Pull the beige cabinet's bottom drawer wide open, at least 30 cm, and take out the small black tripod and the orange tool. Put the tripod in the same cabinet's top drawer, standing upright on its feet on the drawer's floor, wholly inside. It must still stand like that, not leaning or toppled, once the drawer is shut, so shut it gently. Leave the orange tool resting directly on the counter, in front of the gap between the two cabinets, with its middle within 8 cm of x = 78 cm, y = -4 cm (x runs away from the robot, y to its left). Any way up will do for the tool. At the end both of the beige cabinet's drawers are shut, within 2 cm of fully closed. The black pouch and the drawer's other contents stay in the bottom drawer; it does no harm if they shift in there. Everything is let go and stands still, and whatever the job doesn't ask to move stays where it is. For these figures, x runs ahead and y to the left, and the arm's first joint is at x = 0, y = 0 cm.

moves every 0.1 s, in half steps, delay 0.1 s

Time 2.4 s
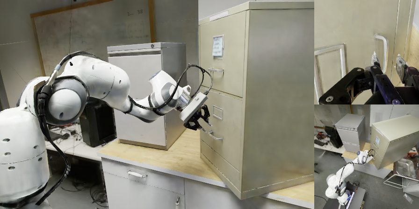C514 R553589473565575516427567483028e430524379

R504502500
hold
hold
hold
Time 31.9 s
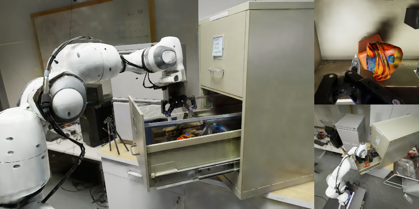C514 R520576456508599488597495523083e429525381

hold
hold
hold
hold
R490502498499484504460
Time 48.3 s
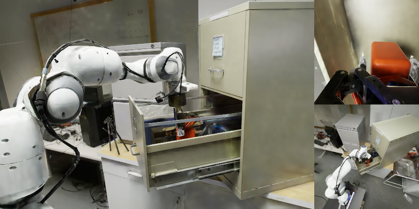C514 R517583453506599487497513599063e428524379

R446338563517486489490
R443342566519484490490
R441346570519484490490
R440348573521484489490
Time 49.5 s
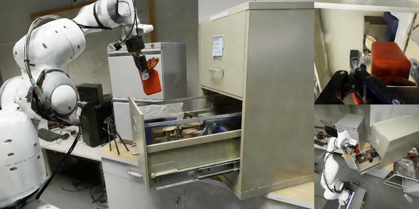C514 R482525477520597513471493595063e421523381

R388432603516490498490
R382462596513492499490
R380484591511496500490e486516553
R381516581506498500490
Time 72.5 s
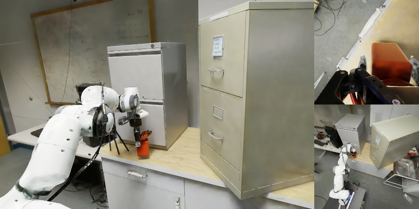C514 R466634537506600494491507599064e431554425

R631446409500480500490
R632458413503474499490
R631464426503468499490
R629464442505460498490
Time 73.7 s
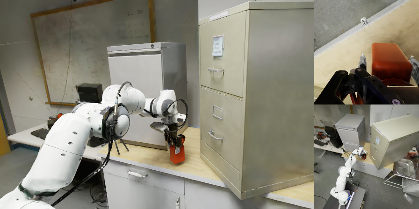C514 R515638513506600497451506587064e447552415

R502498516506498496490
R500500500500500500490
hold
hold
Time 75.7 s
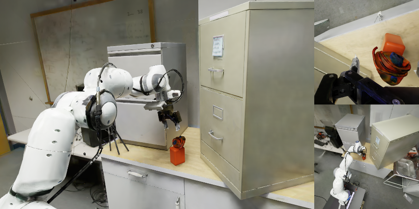C514 R515601505521598495435518573083e439539406

R520356452486458475500
R523358451486456475500
R525358452486456475500
R526360450484456475500
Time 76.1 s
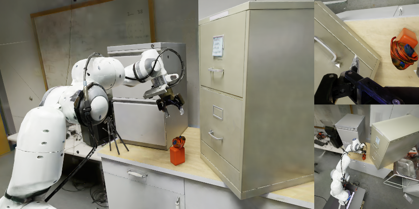C514 R519579498536593496423532556083e435533399

R528362449484456475500
R531364448484456475500
R534364449484456475500
R539364453486456475500
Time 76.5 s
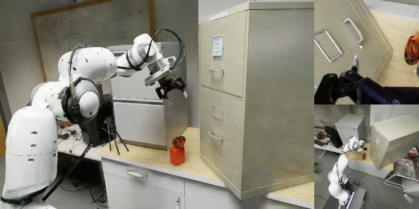C514 R524558491549587498418546534083e431529393

R544364457487456473500
R552366460487456472500
R555368461487456472500
R567374464488456470500
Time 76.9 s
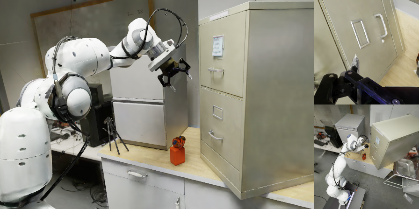C514 R530538483559580504420559512083e428526387

R579380466488458470500
R596392472487462472500
R609404479489464472500
R581436497492476482500
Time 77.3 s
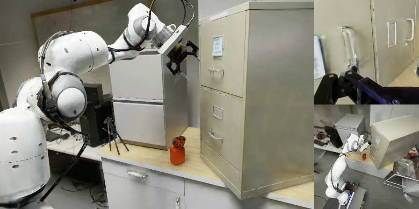C514 R541521476569571513429570491083e428525383

R551466511497484490500
R524486526501490498500
R510492530504494500500
R507492526506496502500
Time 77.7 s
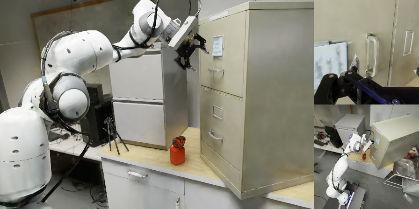C514 R549516473573567514435574483083e430525383

R506490524506496502500
R505490521506496502500
R504492512
R502496505
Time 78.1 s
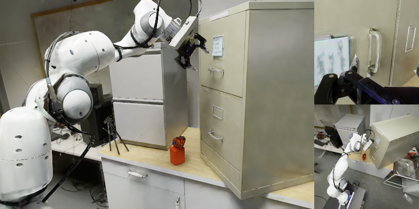C514 R549515476572567517435574484083e432526385

hold
hold
R500502496
R497502497
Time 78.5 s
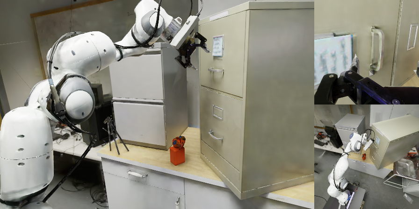C514 R550514477572567518435574484083e432527386

R496502499
R496502499
R496502499
R497502497
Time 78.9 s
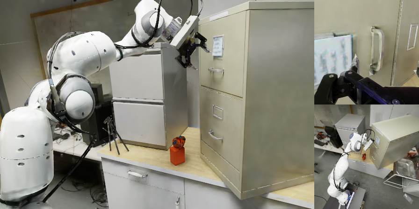C514 R550514477572567518435574484083e432527386

R497502497
R497502497
R509514499498500499460
R521526502498500499460
R533538504500500500460
R540544507500500500460
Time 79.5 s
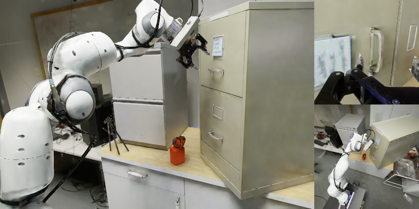C514 R551516476572568517434574484067e433527386

R544544513501500498466
R546542515501498496474
R546540515501498496482
R544538515503498497491
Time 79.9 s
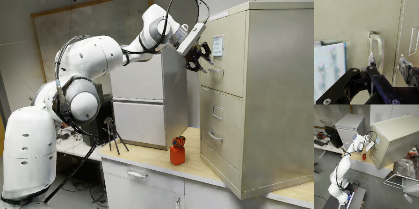C514 R557522477571568516434573484033e436528387

R532526510
R521514508
R509504505
R504498506
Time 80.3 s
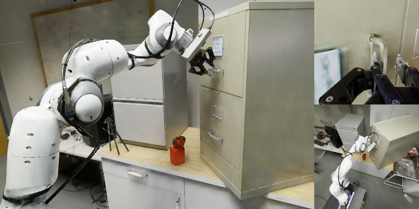C514 R561526478571568516434573484028e438529389

hold
hold
R497504501
R496502500
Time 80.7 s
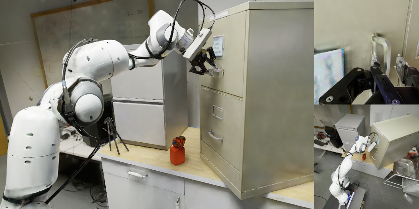C514 R562526479572567518435574484028e438530389

R494500498
R494500498
R497498497
R497498497
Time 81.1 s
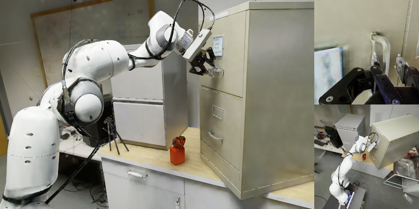C514 R562526479572567518435574484028e438529389

R497498497
hold
hold
hold
hold
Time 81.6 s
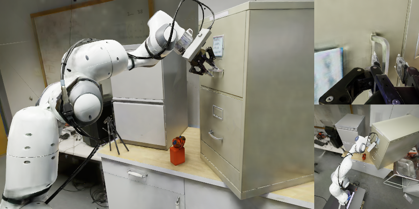C514 R561526479572567518435574484028e437529388

hold
R500502500500500500472
R500500500500500500472
R500500500500500500475
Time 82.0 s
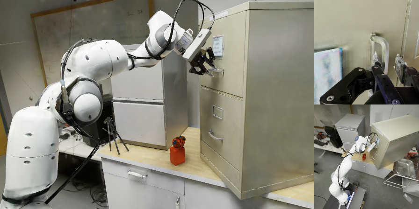C514 R562526479572567518435574484021e437529388

R498506499497502501483
R471508493497502503488
R447508486497502503488
R400508475497502503488
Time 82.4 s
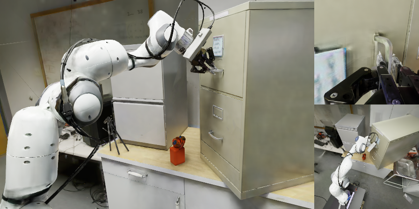C514 R562525479573566519436575484012e436529387

R355508464
R320508455
R298508451
R288506449
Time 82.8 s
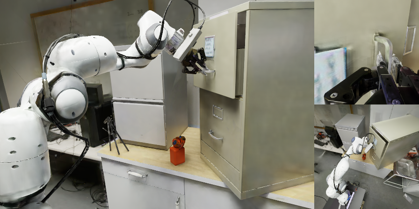C514 R550525476573566518436575484012e428524380

R284506448
R286506448
R291506448
R296504450
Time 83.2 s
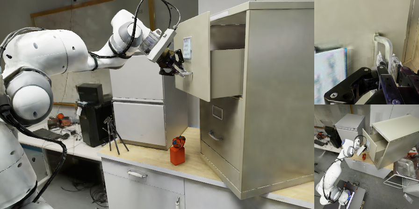C514 R524525470572568518434574483012e413520365

R300504452
R304504453
R308504452
R312504454
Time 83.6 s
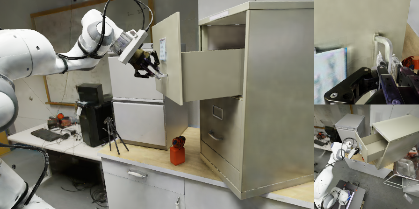C514 R499525463571568518434573483012e401521351

R314502455
R335502461
R359502465
R380502471
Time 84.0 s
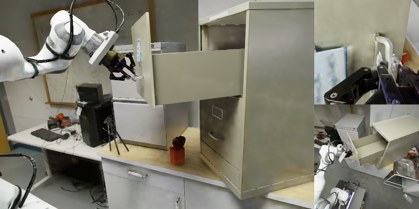C514 R476525458572567517435574482012e393525341

R394502475
R424502482e472516479
R447502488e477510487
R464502493
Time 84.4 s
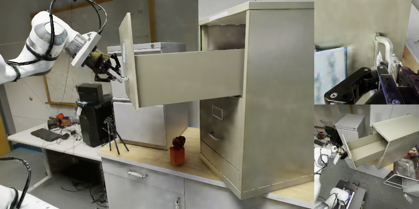C514 R464525455572567518436575482012e389527336

R476502495
R480502497
R480502497
R480502497
R480502497
R480502497
R480502497
R480502497
R480502497
R480502497
R480502497
R480490497501504503540
